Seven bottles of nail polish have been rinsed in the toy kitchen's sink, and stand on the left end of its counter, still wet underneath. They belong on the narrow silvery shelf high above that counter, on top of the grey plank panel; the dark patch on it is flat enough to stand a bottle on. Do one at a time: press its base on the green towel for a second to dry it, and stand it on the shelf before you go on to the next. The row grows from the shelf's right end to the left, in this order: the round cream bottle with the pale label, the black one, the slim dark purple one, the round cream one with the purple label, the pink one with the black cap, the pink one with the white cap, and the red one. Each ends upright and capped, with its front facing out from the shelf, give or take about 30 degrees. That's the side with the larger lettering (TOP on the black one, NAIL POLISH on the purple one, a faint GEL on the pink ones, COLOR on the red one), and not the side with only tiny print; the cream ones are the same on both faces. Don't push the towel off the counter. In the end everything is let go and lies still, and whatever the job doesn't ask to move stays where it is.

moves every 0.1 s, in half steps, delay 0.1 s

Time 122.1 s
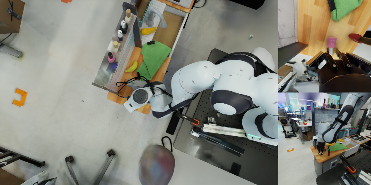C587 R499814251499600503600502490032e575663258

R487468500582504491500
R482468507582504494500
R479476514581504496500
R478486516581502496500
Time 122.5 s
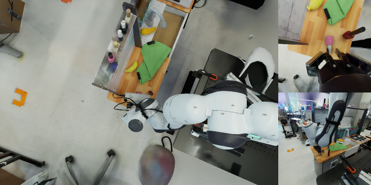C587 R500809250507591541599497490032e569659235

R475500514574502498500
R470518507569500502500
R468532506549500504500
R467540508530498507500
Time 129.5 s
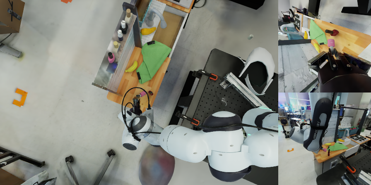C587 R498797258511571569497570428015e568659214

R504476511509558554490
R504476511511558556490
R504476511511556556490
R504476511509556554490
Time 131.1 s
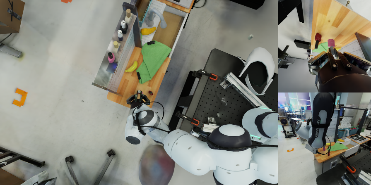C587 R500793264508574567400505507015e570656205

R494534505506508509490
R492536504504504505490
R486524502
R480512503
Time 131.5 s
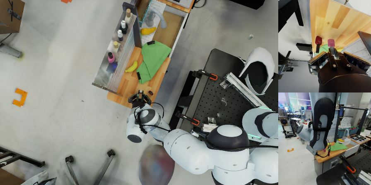C587 R502797265509574566401502512015e570658205

R476502502
R476498502
R478498503
R479500502
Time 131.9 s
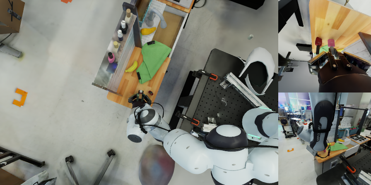C587 R502798265509574566401501512015e570659204

R483500502
R489502502
R494502501
hold
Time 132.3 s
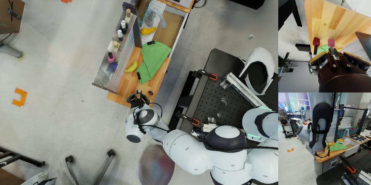C587 R499798265507574567401499511015e570660204

hold
R503496502
R504494501
R504496501
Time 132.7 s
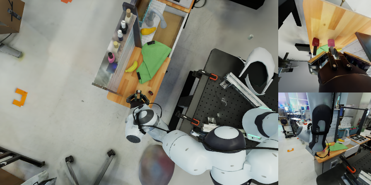C587 R499798265507573568401499511015e570661203

R504496498
R504496498
R502496497
R501496498
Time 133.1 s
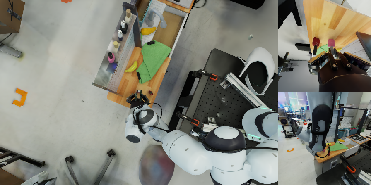C587 R499798265508573568401500511015e570661203

R501498498
R501498498
R501498498
R501498498
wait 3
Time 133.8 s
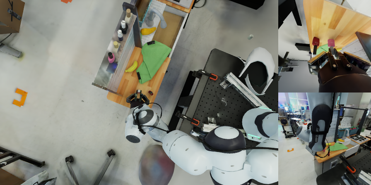C587 R499798265508573568401500511015e570661203

R504500498
R504504498
R501510498
R501514498
R503516500
R502520501
R500524503
R499526504
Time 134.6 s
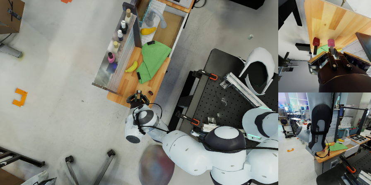C587 R499798264508573568401501511015e570661203

R498528503
R498530503
R495532504
R492528504
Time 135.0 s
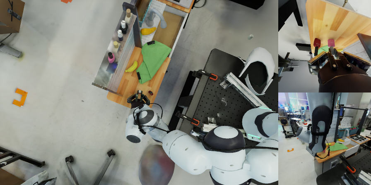C587 R501800264509573568401502511015e570662203

R490524503
R489520504
R489518504
R489518504
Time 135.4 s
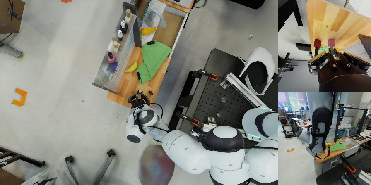C587 R501801265509573568401502511015e570663204

R490518503
R490518503
R500500500500500500490
R500500500
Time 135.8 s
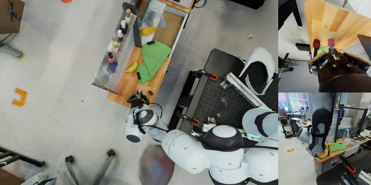C587 R500801265509573568401501511015e569664204

hold
hold
R503500500500500500527
R503500500500500500527
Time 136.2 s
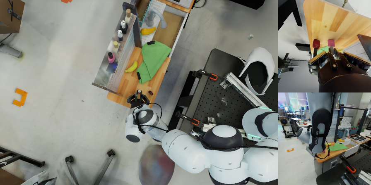C587 R500801265509573568401501511015e569664204

R503500500500500500527
R501498498500500500518
R500498500500500500508
hold
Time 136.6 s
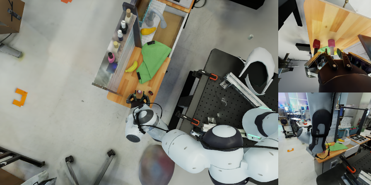C587 R500801265509573568401502511042e569663204

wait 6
R504476498
R510454497
R510428497
R514406498
R514406501
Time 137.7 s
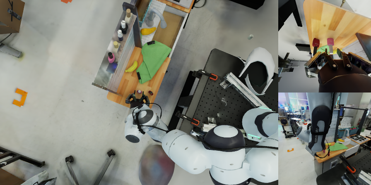C587 R498796265508574567401500512042e570660204

R516412502
R516438502485490496500
R515462504470484497500
R516482505451476498500
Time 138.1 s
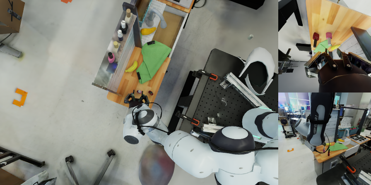C587 R497787265507577564400501510042e571650208

R518494503438474499500
R521498498430472500500
R520496493426472502500
R520492487448478503500
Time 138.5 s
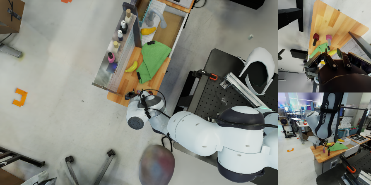C587 R498789267501593537400502497042e572642223

R516488485469486502500
R517492478487492500500
R516498465494494498500
R515502466496496499500
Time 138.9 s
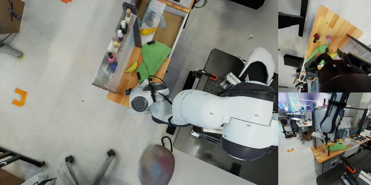C587 R498787268498597525400500492042e574638236

R517502478
R516498489
R513496500
R506494505
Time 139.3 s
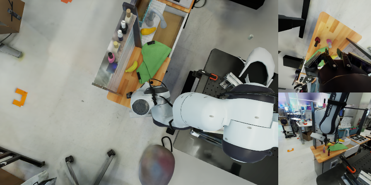C587 R499788264498597523400500491042e574638235

R502496507
R500498507
R499500504
hold
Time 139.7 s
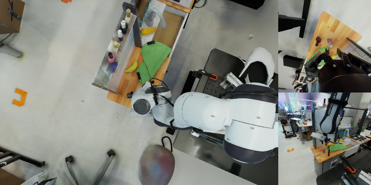C587 R500787265498597524400500491042e575637235

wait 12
R493520502
R489536504
R489554504
R486566505
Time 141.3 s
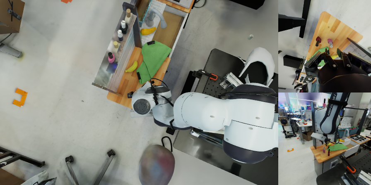C587 R500789265498597524400501491042e574639235

R485572506
R485572506
R486560505
R489550504
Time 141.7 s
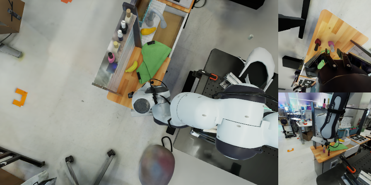C587 R501799265499597523400501490042e572645235

R489532502
R489518502
R487508500
R489504502
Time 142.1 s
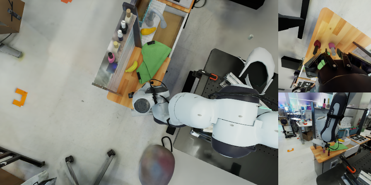C587 R501802265498597523401501490042e570649235

R489504502
R490506503
R493506502
R496506502
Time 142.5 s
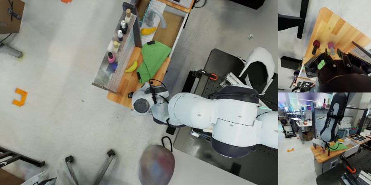C587 R500802265498597524401500490042e570649235

R497504500
hold
hold
hold
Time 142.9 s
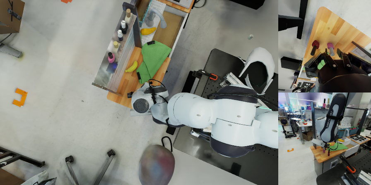C587 R499803265497597524400500491042e570650235

hold
hold
R504498501501500498460
R504498501501500498460
R504498501501500498461
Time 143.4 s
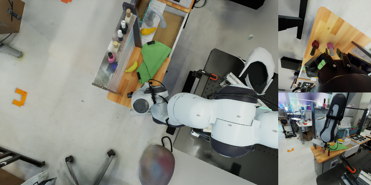C587 R499803265497597524400500491030e570650235

R503500500501500498471
R503500500501500498481
R503500500501500498484
R503500500501500498484
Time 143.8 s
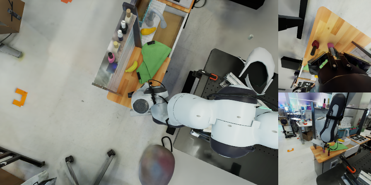C587 R499803265498597524400500491016e570650234

R502500501500500500484
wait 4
R506476499
R512454497
R516418515
R520384533
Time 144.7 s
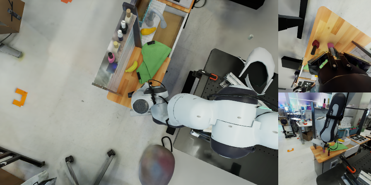C587 R499800266498597525400500491016e571647235

R533398580
R545424619
R555458646498494496490
R559482654495492496490
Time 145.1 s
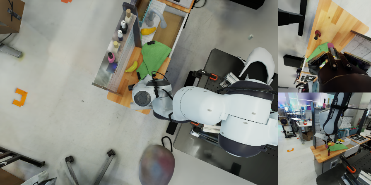C587 R503789281498597526400500494016e575640240

R544518621497492498490
R525544584494492501490
R502562531495490504490
R486574502496490505490
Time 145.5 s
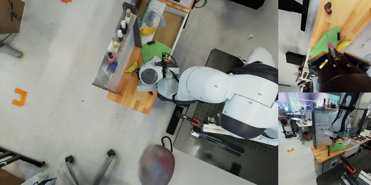C587 R512792300501597526400503495016e577642250

R481566488496490505490
R481554488496492505490
R484540491498492506490
R489530492498494506490
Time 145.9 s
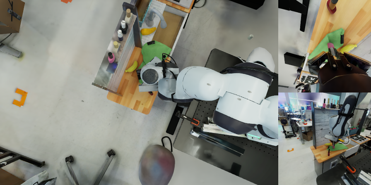C587 R512800298501597525400503493016e575648251

R497520490499494504490
R504514488499496504490
R512516484499496504490
R519516482499496504490
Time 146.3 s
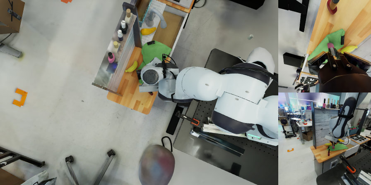C587 R512801298500597525400502492016e575649251

R524516478
R531516476
R531516476
R530516477
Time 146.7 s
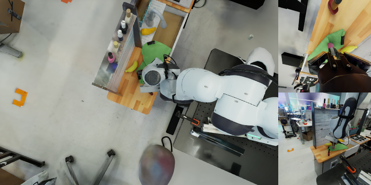C587 R513801298498597526400500491016e574649250

R527516478
R527516478
R526516479
R526516479
R526516479
R526516479
R526516479
R526516479
R526516479
R526516479
R524516481
R524516481
R524516481
R524516481
R524516481
R524516481
R527512478
R531508476
R536506475
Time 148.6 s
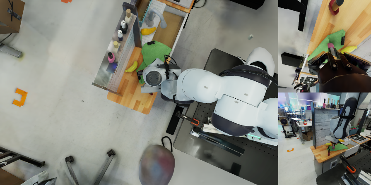C587 R513801297498597526400500491016e574648250

R538506476
R538506476
R538506476
R534506478
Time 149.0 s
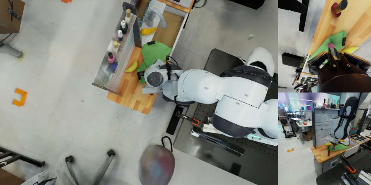C587 R516801296498597525400501491016e574647249

R529506482
R525506484
R522506484
R519506484
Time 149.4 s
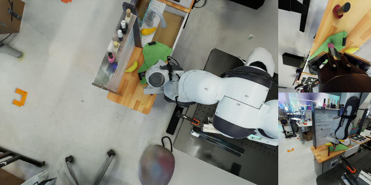C587 R517801295498597525400501491016e574646248

R519506484
R519506484
R519506484
R523484482
R528462479
R526418479
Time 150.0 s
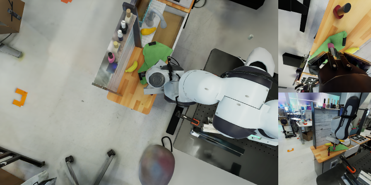C587 R518801295499597525400501491016e575644248

R517374480
R497344478499480502490
R489328472498464499490
R478330459497442498490
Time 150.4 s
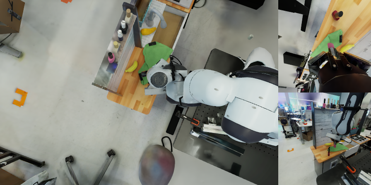C587 R516785294497597526401500486016e580633247

R472338451497430498490
R466346449497422498490
R463352452497420498490
R461354456498418499490
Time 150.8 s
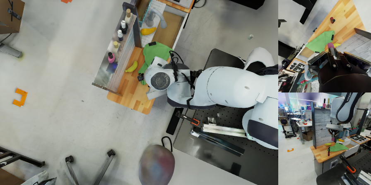C587 R509763287489597523411500454016e590619247

R457354458500416500490
R456356459502416501490
R457358458503416500490
R455358456502416501490
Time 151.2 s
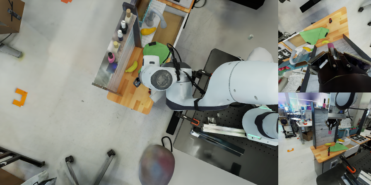C587 R500743282480596517436501423016e600610249

R452358457502416501490
R449358462503418502490
R448356466503418502490
R453352472503430502490
